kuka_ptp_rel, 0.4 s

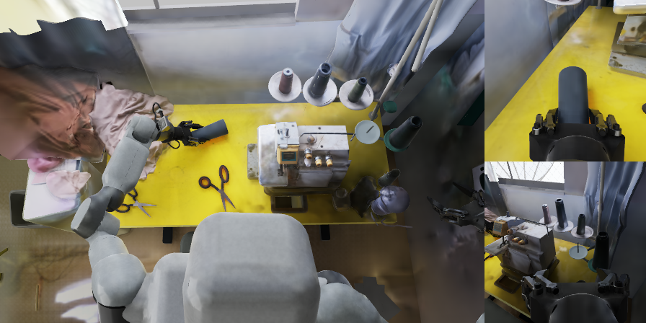R joints 55 -42 -65 94 37 -26 -80, 290 -575 370, 71 39 -58, 48 -88 -1, 89. L joints 23 -60 12 -54 -9 8 55, 594 130 26, 28 -69 -67, -93 -38 0, 57. Camera 25 -30 1363, 32 1 -95, 2 -100 0

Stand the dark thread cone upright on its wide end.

L: GRIP(40.9)
